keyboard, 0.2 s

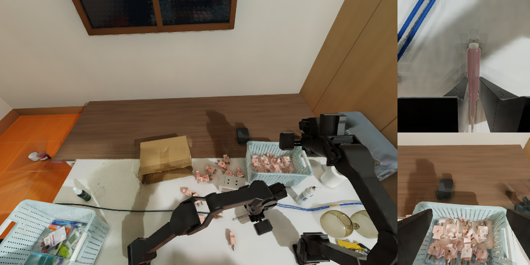R 365 530 432, -3 62 78, 100 2 2, 86. L 204 804 230, 7 100 3, 28 1 -96, 9. Camera 817, -3 75 66, 100 3 0

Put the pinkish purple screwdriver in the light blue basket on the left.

L> x9
